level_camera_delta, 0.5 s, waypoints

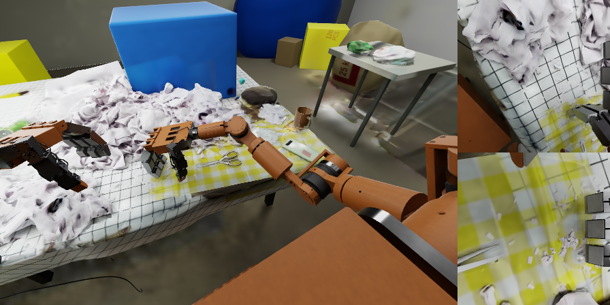R -210 563 495, 31 93 -20, 50 -34 -80, 86, tips -131 -39 142, -189 -138 128, -167 -168 124, -141 -194 113. L -415 411 350, 27 91 -31, -55 40 73, 115, tips -132 40 142, -208 171 112, -182 201 111, -153 225 99. Base. Head -29 43. Camera 611, -1 68 73, 100 2 0

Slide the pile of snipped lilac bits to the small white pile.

R544500463501500500499t500500500m499499498 L500500500500500500499t500500500i500500500m500500500r500500500 E500500
